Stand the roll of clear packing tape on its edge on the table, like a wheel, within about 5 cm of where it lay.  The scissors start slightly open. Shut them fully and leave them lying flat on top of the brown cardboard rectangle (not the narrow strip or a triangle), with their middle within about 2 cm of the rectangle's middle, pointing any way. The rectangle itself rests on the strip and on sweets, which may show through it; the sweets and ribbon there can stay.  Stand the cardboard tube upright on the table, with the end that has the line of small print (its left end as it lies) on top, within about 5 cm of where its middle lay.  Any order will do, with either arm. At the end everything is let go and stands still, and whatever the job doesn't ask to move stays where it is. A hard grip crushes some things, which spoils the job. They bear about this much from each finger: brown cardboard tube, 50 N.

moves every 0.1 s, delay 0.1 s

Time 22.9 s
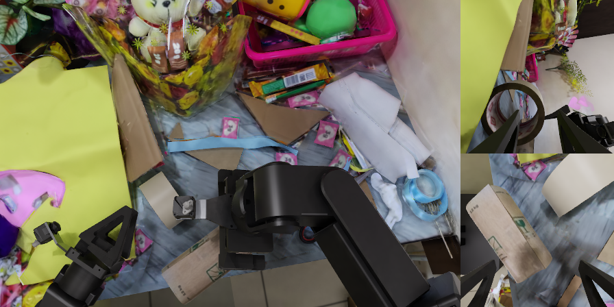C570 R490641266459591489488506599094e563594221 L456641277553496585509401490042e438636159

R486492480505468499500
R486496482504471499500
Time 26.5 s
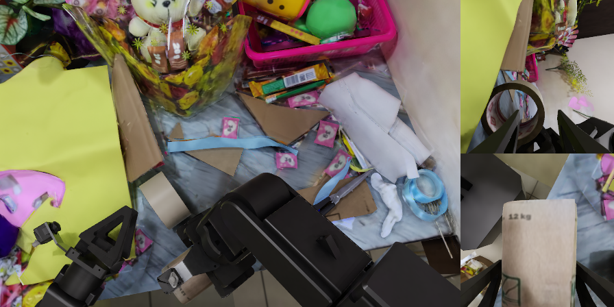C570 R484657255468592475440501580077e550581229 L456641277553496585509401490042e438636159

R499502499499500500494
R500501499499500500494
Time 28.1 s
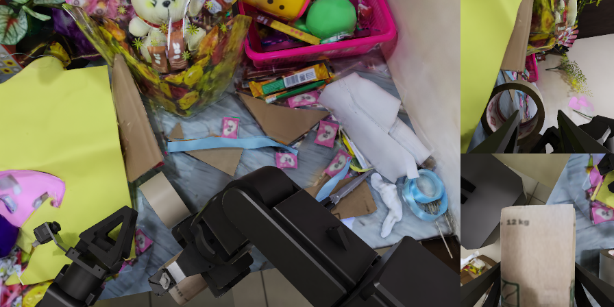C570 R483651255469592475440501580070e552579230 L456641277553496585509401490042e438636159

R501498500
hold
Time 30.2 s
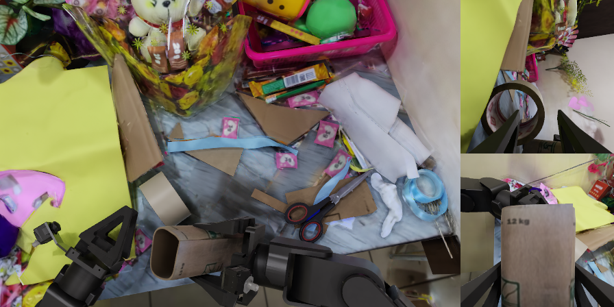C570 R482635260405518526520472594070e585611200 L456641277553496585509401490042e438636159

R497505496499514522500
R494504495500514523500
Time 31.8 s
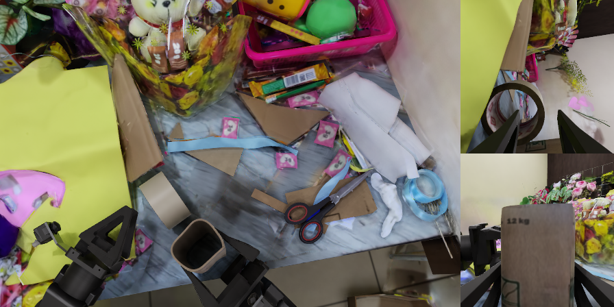C570 R482640262431462561567500575070e567629180 L456641277553496585509401490042e438636159

R497503497
R499503498
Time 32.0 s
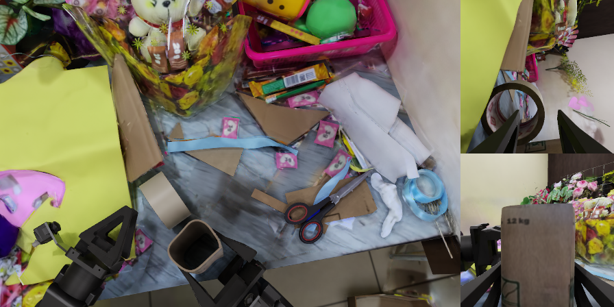C570 R482640262431462561567500575070e566630180 L456641277553496585509401490042e438636159

R499502498
R499502498
R499502499
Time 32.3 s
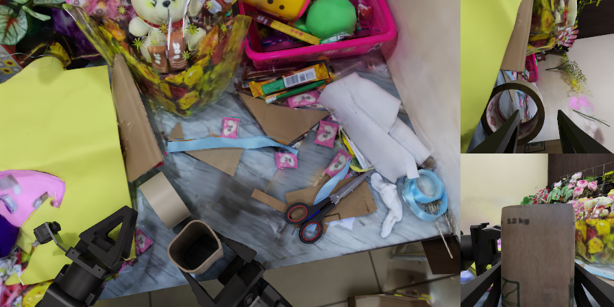C570 R482641261431462562567500575070e566630180 L456641277553496585509401490042e438636159

hold
hold
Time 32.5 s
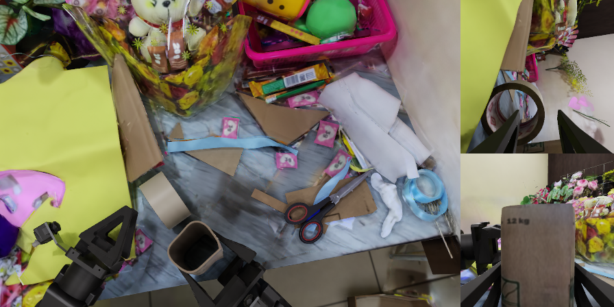C570 R482641261431462562567500575070e566630180 L456641277553496585509401490042e438636159

hold
hold
R500499500500500500531
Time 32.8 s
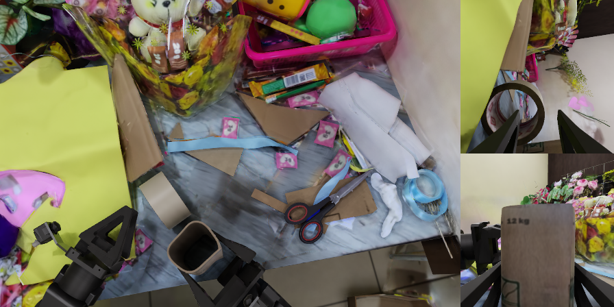C570 R482641261431462562567500575070e566630180 L456641277553496585509401490042e438636159

R500500500500500500531
R501499500500500500521
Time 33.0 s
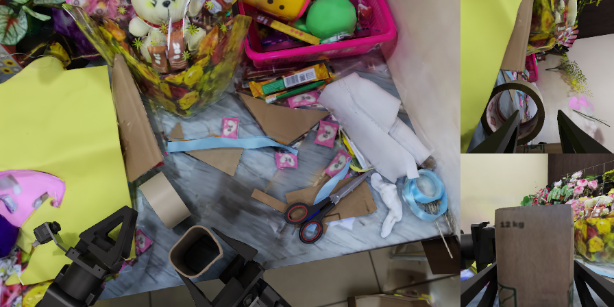C570 R482641261431462562567500575096e566630180 L456641277553496585509401490042e438636159

hold
hold
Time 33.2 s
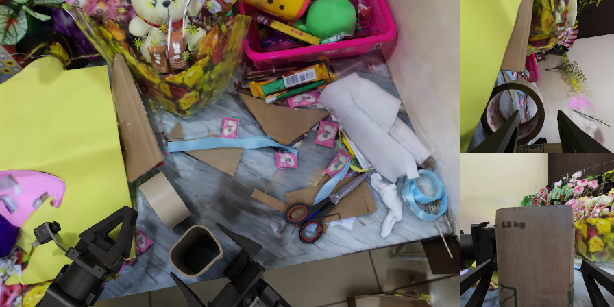C570 R482641261431462562567500575099e566630180 L456641277553496585509401490042e438636159

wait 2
R508500493
R515499487
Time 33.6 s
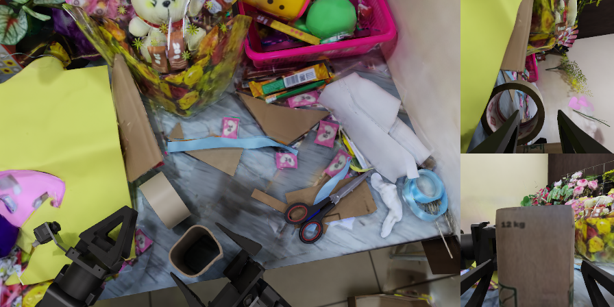C570 R481641261431462562566500575099e566630179 L456641277553496585509401490042e438636159

R526498479
R535497477
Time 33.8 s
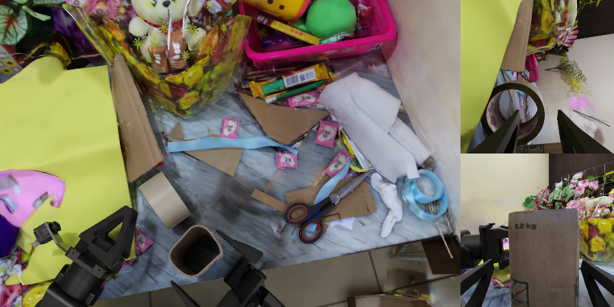C570 R484642256430463561566500575099e570631175 L456641277553496585509401490042e438636159

R537490476
R534484477
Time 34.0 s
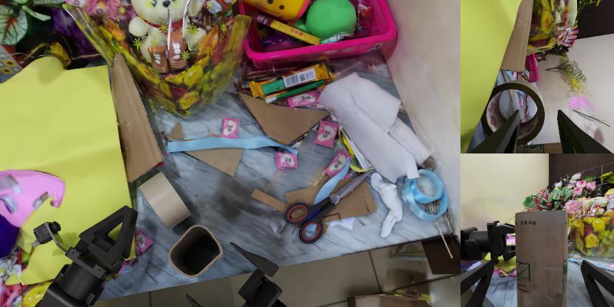C570 R491642251430464562566500575099e576631169 L456641277553496585509401490042e438636159

R525479482
R520478487
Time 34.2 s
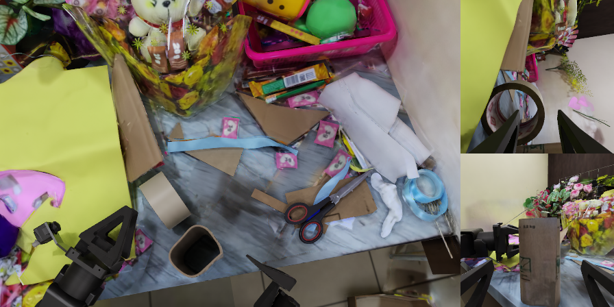C570 R496639247430464562566500575099e581631165 L456641277553496585509401490042e438636159

R511483494
R507491498
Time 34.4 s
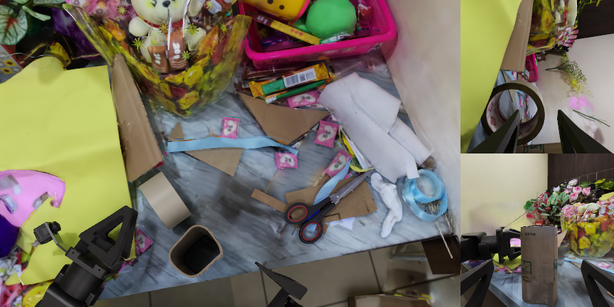C570 R498636245430463561566500575099e584631163 L456641277553496585509401490042e438636159

R504497501
R504498501
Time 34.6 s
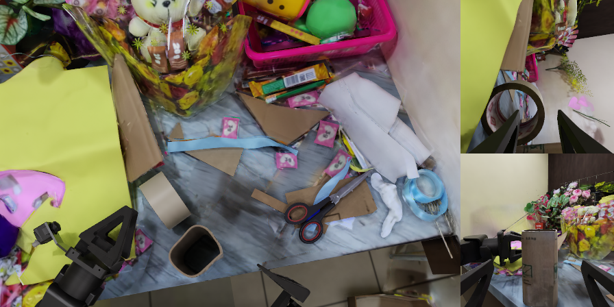C570 R498635245431462561566500575099e584631162 L456641277553496585509401490042e438636159

R504498501
R504498501
R504499501
R503500501
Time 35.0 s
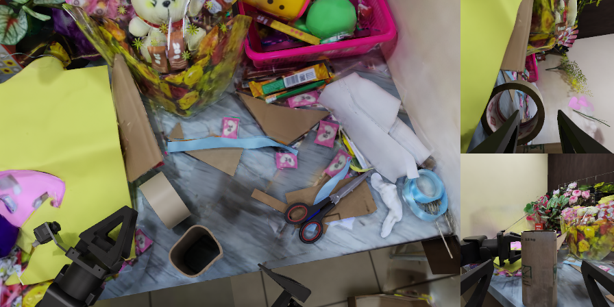C570 R499635245431462561566500575099e584630162 L456641277553496585509401490042e438636159

hold
hold
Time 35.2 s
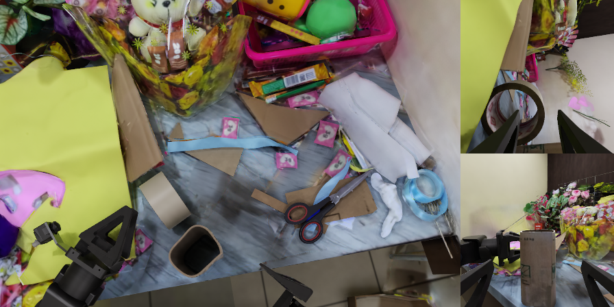C570 R499635245431462561566500575099e585630162 L456641277553496585509401490042e438636159

hold
hold
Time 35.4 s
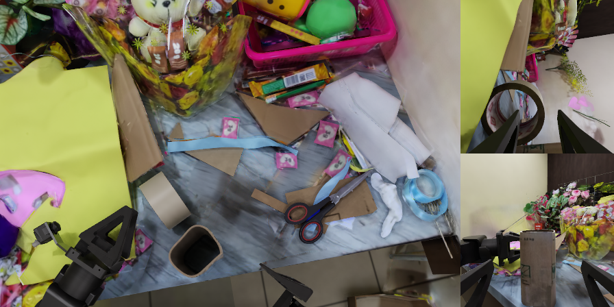C570 R499635245431462561566500575099e585630162 L456641277553496585509401490042e438636159

hold
hold
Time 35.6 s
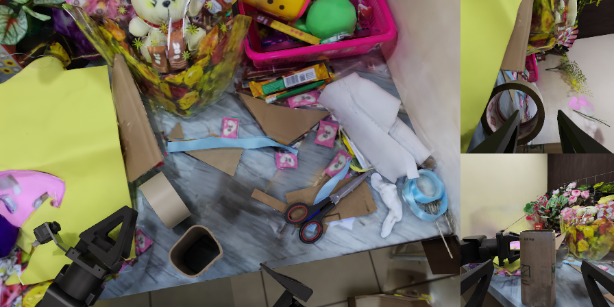C570 R499635245431462562566500575099e585630162 L456641277553496585509401490042e438636159

hold
hold
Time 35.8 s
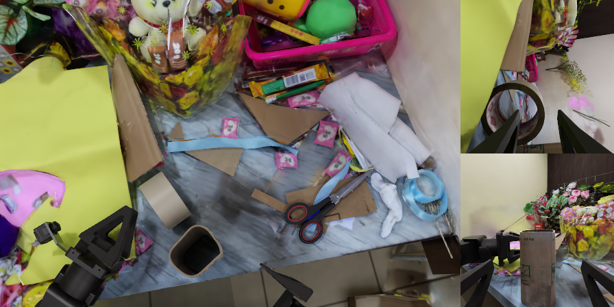C570 R499635245431462562566500575099e585630162 L456641277553496585509401490042e438636159

hold
hold
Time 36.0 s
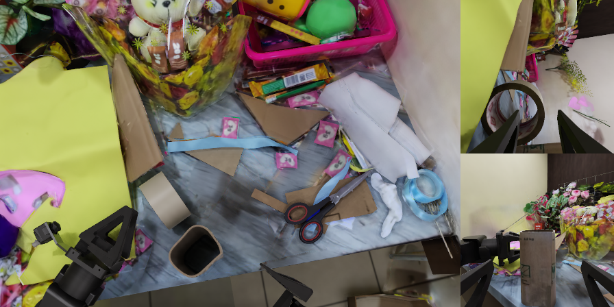C570 R499635245431462562566500575099e585630162 L456641277553496585509401490042e438636159

hold
hold
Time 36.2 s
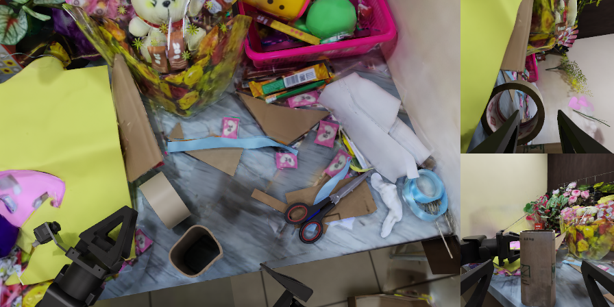C570 R499635245431462562566500575099e585630162 L456641277553496585509401490042e438636159

done
